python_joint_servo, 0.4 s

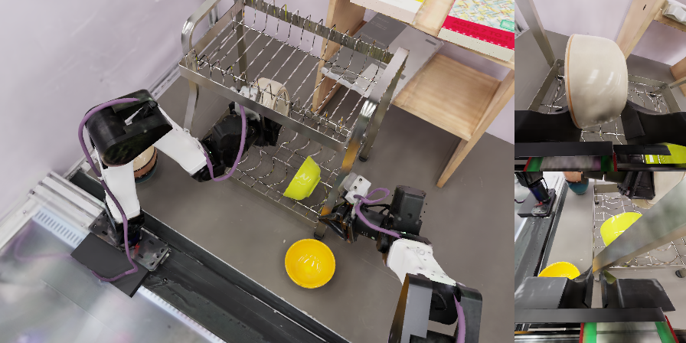R joints 18 88 39 4 -64 -42, 258 -72 107, 1 95 -30, 100 -2 -2, 13. L joints -27 100 32 59 -29 -18, 421 173 108, 99 4 -16, 8 -97 24, 59. Camera -165 -161 984, 43 27 -86, 53 -85 0
right.servo_j([0.309, 1.531, 0.678, 0.062, -1.121, -0.733])
right.gripper.move(0.013)
left.servo_j([-0.475, 1.749, 0.563, 1.021, -0.508, -0.322])
left.gripper.move(0.059)

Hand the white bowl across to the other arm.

right.gripper.move(0.000)
left.servo_j([-0.482, 1.741, 0.583, 1.094, -0.506, -0.320])
left.gripper.move(0.019)
